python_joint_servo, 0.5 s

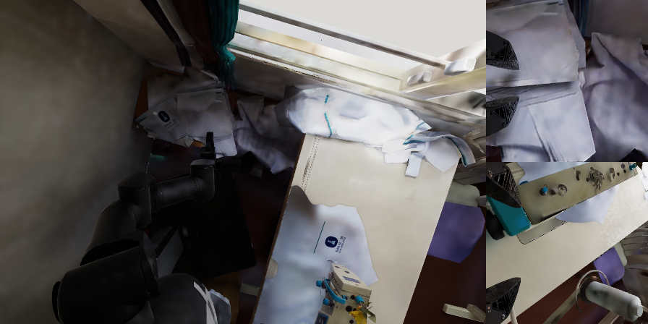R joints 43 -53 -78 -124 -6 62 96, 273 -548 357, 48 27 -83, 51 -86 2, 92. L joints 12 14 -12 -65 4 45 28, 144 433 -261, 15 55 -82, -21 -79 -57, 36. Camera 269 402 952, -2 -9 -100, 97 -26 1
right.servo_j([0.749, -0.922, -1.368, -2.173, -0.096, 1.080, 1.667])
right.gripper.move(0.092)
left.servo_j([0.213, 0.250, -0.209, -1.128, 0.062, 0.784, 0.490])
left.gripper.move(0.036)

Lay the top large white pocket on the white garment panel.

left.servo_j([0.072, 0.135, -0.231, -0.728, -0.026, 0.535, 0.730])
